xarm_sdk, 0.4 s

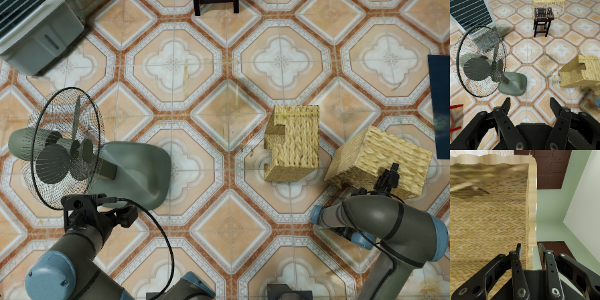R 519 -627 405, 89 -45 1, -1 1 100, 44. L 370 285 780, 48 1 -88, 3 -100 0, 87. Camera 310 -18 1588, 24 2 -97, -2 -100 -2
right.set_servo_cartesian([519.0, -627.4, 405.2, 89.5, 0.1, 63.0])
right.set_gripper_position(428)
left.set_servo_cartesian([370.4, 284.6, 779.6, 180.0, -28.6, 1.5])
left.set_gripper_position(847)

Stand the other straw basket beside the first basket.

right.set_servo_cartesian([518.8, -627.4, 405.5, 89.4, 0.0, 63.1])
right.set_gripper_position(42)
left.set_servo_cartesian([370.4, 284.6, 779.7, 179.9, -28.7, 1.4])
left.set_gripper_position(846)
